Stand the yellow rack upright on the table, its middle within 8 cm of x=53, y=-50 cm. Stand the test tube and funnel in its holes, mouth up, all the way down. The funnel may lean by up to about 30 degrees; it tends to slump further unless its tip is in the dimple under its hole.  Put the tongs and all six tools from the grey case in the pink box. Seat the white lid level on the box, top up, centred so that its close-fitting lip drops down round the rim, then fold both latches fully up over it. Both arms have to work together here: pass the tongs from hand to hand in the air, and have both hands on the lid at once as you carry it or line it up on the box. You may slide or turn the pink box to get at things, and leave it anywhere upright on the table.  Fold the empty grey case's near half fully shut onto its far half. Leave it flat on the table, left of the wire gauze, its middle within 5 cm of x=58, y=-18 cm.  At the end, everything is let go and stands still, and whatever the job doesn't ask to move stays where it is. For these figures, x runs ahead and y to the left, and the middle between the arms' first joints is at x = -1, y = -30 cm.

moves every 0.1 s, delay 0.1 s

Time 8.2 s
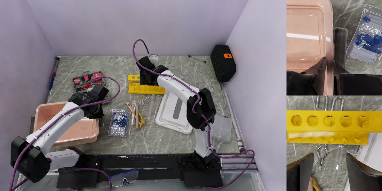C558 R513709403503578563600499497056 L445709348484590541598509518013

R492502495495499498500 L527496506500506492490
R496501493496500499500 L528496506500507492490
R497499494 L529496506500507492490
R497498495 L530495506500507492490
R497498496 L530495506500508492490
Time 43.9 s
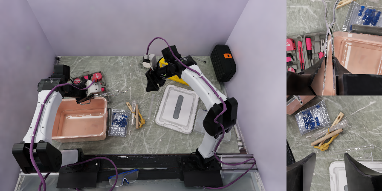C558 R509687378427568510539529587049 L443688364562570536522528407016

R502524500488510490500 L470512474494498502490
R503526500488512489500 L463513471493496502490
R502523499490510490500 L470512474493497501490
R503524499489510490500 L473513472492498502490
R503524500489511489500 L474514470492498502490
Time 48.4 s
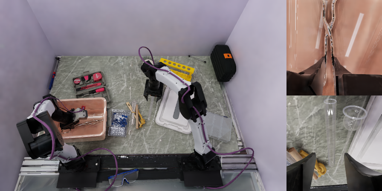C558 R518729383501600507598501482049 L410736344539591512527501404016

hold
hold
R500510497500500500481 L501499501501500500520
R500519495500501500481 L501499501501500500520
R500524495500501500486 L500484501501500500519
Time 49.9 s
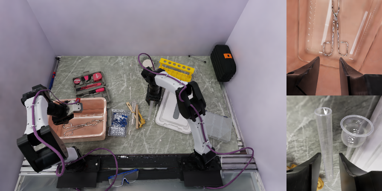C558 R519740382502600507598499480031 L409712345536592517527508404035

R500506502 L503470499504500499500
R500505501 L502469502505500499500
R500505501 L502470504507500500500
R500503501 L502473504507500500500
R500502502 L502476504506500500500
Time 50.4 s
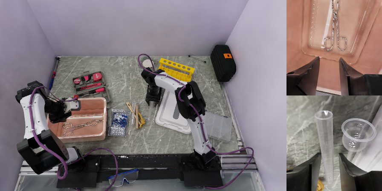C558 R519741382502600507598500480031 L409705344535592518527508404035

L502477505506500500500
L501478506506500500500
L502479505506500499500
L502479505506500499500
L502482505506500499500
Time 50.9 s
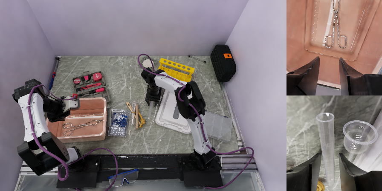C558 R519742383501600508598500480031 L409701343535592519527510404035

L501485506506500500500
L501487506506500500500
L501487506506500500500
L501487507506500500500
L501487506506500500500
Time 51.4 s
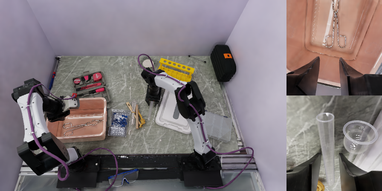C558 R519742383501600508598500480031 L409700343535592519527509404035

L501489506506500500500
L501493504504500499500
L501497502
hold
hold
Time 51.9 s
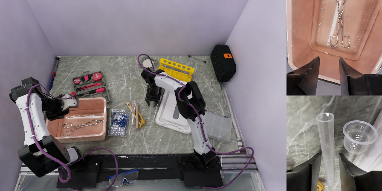C558 R519742383501600508598500480031 L409696345535590525527515405035

hold
L499502500
L499502500
L499502500
hold
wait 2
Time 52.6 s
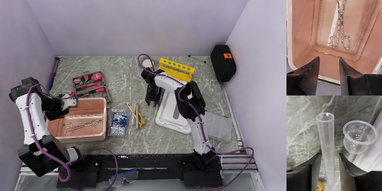C558 R519742383501600508598500480031 L409696345536590524527515405035

hold
R500500499500500500469
R500500499500500500469
R500500499500500500481
R500499500500500500483
R500499500500500500483
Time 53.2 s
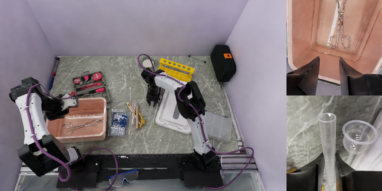C558 R519742383501600507598500480018 L409696345536590524527515405035

R500499500500500500483
R499488499
R498477497
R497466497
R496455498
R494458502503499502490
R493465502504499503490
R494472502504499503490
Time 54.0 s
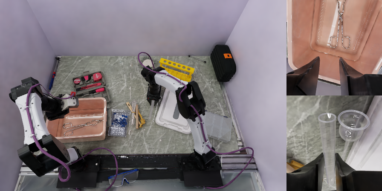C558 R520737381504600504598497480018 L409696345536590524527515405035

R493477502504500503490
R492477504505500504490
R492477505505500504490
R492479505505499504490
R493484505504500503490
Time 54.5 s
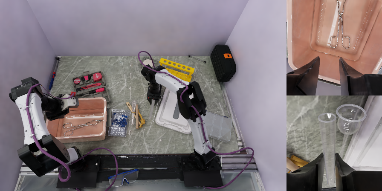C558 R519733381503600505598498481018 L409696345536590524527515405035

R496493502
hold
R501505498
R501505499
R500505499
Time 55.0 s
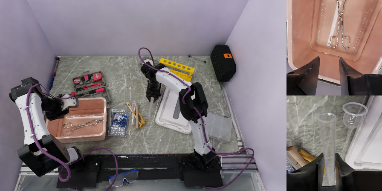C558 R518729382501600509598501481018 L409696345536590524527515405035

R500505499
R500505499
R500505499
R500505499
R501505499
R501505499
R510491511506499503490
R519477523513499507490
R527464533520498510490
R529446543527497513490
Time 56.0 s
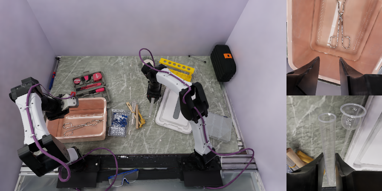C558 R520730382500600510598502481018 L409696345536590524527515405035

R526436550533495513490
R521438549534493512490
R520446546533493509490
R520452544532493507490
R520453545533493505490
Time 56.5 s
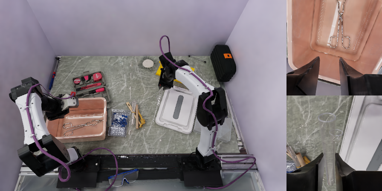C558 R531714395489592537597518483018 L409696345536590524527515405035

R521450547535493504490
R522447548537494503490
R522446548538494502490
R521446548538495501490
R521446548539495499490
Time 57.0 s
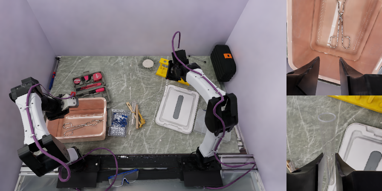C558 R541703408484575564597525495018 L409696345536590524527515405035

R521446548539496498490
R522445546540496497490
R523443546541497496490
R523441545541497495490
R523440543542498493490
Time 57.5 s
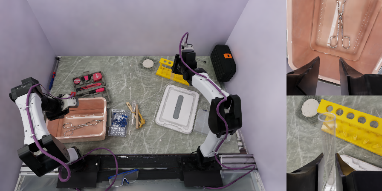C558 R549697420485555582597522503018 L409696345536590524527515405035

R523440542542499492490
R523446541541500491490
R524451541540501491490
R524462538537501490490
R523469534535502490490
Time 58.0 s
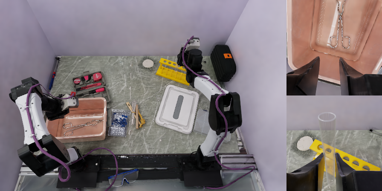C558 R557686434488523597599512510018 L409696345536590524527515405035

R516470522529501492490
R509476512523500494490
R505481504518499496490
R504486502515499497490
R504490501511499498490
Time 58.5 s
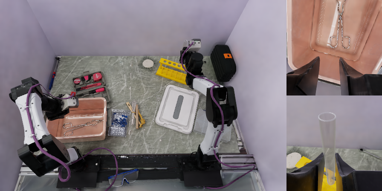C558 R562686442490502600599503510018 L409696345536590524527515405035

R503494500509500498490
R503492500509500498490
R503492500509500498490
R505495500508500498490
R505496500508500498490
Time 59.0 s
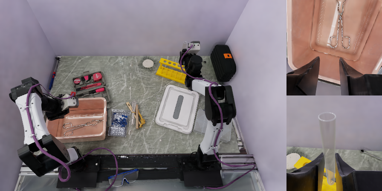C558 R562688443490500599599503510018 L409696345536590524527515405035

R505496500508500498490
R504493500508500498490
R503490500508500498490
R503488499507500498490
R504489499507500498490
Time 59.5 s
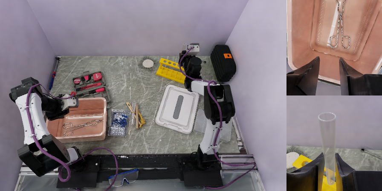C558 R562691443490499599599503510018 L409696345536590524527515405035

R505489499507500498490
R505488499507500498490
R503488500506500498490
R503489500505500499490
R501491500504500499490
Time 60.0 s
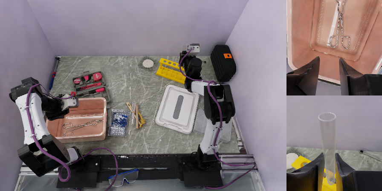C558 R562690442490497599599501510018 L409696345536590524527515405035

R500495500
R500498500
hold
hold
hold
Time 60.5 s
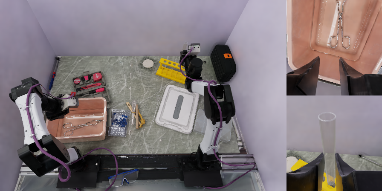C558 R563688443490493599599500510018 L409696345536590524527514405035

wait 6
R501506500
R501510500
R501515500
R500517501
R500520501
R500523501
R500526501
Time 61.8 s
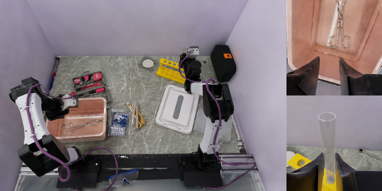C558 R563694442490496599599500510018 L409696345536590524527514405035

R500525501503500501490
R500517501504500501490
R499508501505500501490
R499502501506500501490
R500500501506500501490
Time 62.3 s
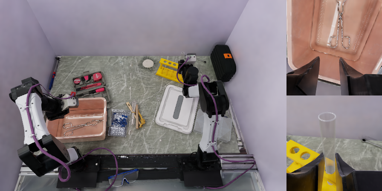C558 R563708442490498599599500510018 L409696345536590524527514405035

R500501501505500501490
R500500501504500501490
R499500501504500501490
R499500501503500501490
R500502501503500501490
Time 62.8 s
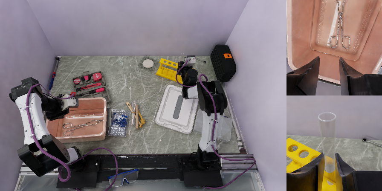C558 R563710442490496599599500510018 L409696345536590524527514405035

R500502500
hold
hold
hold
hold
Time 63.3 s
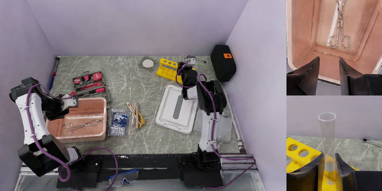C558 R563711442490494599599500510018 L409696345536590524527514405035

R500500500501500500528
R500500500501500500528
R500500500500500500526
hold
hold
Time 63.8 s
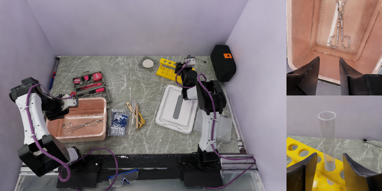C558 R563711442490493599599500510044 L409696345536590524527514405035

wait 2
R501499491
R502498481
R503496471
R503484468504500500500
R503481463503500501500
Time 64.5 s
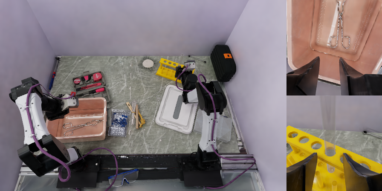C558 R564715436490497599599500510044 L409696345536590524527514405035

R503481460504500501500
R502480467504500501500
R495475469499499504500
R487472470493498506500
R482473472486497508500
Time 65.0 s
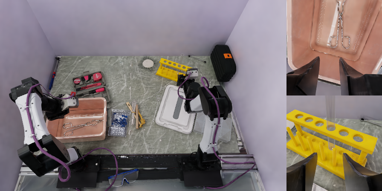C558 R565716422490501599599500510044 L409696345536590524527514405035

R477480475480497509500
R475496478474497509500
R476512477468498508500
R478514478467499508500
R478510477467500507500
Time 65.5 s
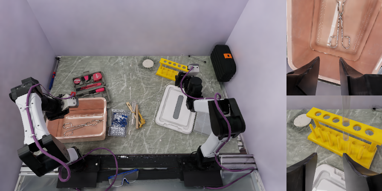C558 R558707413484520597598512514044 L409696345536590524527514405035

R478508475468501506500
R478507474468502505500
R479509471468503504500
R480510470468503503500
R481510468468504502500
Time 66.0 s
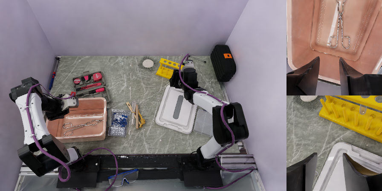C558 R550710408480548586597523510044 L409696345536590524527514405035

R481511468468505501500
R481516467468505499500
R481523466467506497500
R483527463466506495500
R483525464467506494500
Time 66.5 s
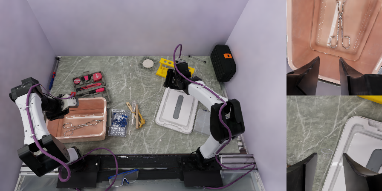C558 R540713399480575563596528498044 L409696345536590524527514405035

R484523464468507493500
R484522463469507491500
R485521464471507490500
R488519466474507489500
R493515469478506489500
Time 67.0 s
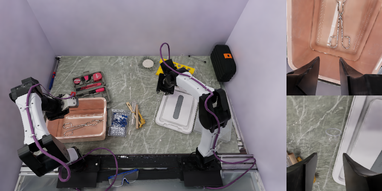C558 R531722391486593535597520486044 L409696345536590524527514405035

R499508476484505491500
R501504479487504492500
R501502482489504492500
R498502484490503492500
R497504484491502492500
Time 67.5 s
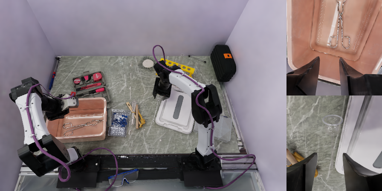C558 R528726385493598519597511479044 L409696345536590524527514405035

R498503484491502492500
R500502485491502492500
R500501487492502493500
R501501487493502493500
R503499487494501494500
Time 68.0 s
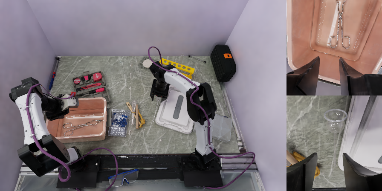C558 R525729383496599512597506477044 L409696345536590524527514405035

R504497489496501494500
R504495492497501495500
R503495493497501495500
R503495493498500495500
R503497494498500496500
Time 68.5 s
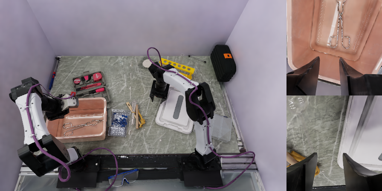C558 R525729382498600509597504476044 L409696345536590524527514405035

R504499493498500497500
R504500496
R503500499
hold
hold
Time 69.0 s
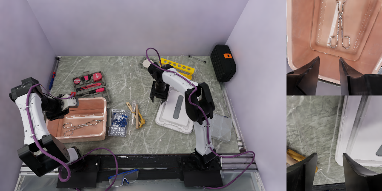C558 R526729380502600507597500476044 L409696345536590524527514405035

hold
R491496510500500500491
R484493516500500500491
R479491521500500500493
R485496510
R488501503
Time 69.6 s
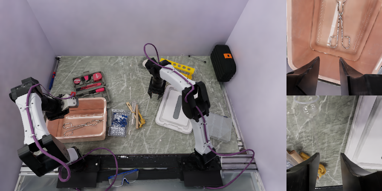C558 R522726386500600510597502475036 L409696345536590524527514405035

R491504501497500499500
R490504505
R490505506
R491504504
R491503503
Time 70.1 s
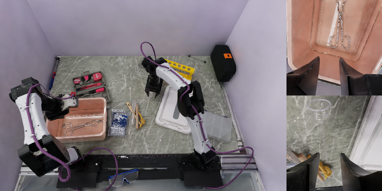C558 R518727390501600509597501475036 L409696345536590524527514405035

R491503502
R490503503
R492503502
R494503500
R497502497
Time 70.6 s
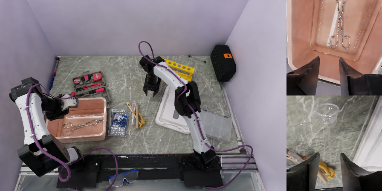C558 R515728392501600508597501475036 L409696345536590524527514405035

R497501497
R497501498
R497501498
R497501498
R498501499
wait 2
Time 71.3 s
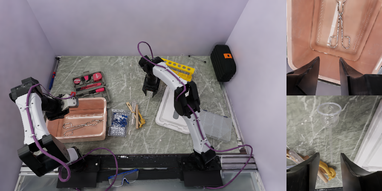C558 R515728392501600508597501476036 L409696345536590524527514405035

hold
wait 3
R500509500
R500517499
R501518498
R502521499
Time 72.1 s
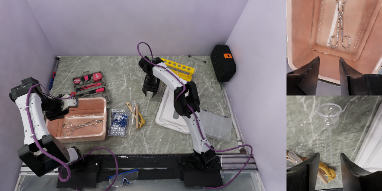C558 R515730391502600507597500476036 L409696345536590524527514405035

R501518502
R501515502
R502516502
R502516502
R503517502
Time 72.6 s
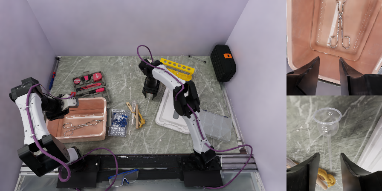C558 R515734391501600508597501476036 L409696345536590524527514405035

R504517501
R504517500
R503516501
R503514501
R503512500
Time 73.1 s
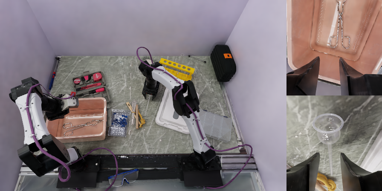C558 R515738392501600508597501476036 L409696345536590524527514405035

R504509499
R504508499
R504507499
R504507499
R503505498
